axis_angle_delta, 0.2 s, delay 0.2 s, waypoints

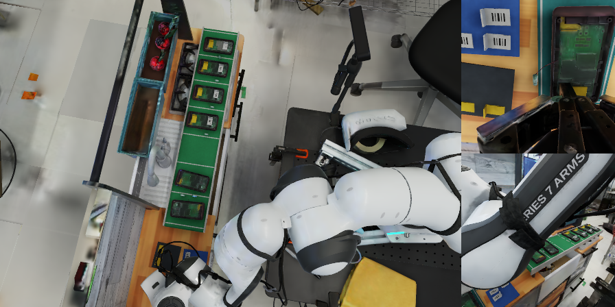R 622 379 38, 17 2 -99, -14 99 0, 1. Camera 455 201 1291, 5 -24 -97, -98 -19 0

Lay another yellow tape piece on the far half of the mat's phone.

position: -0.2 0.0 0.0; rotation: 0.26 -0.13 -0.96 0.8; gripper: 0.2
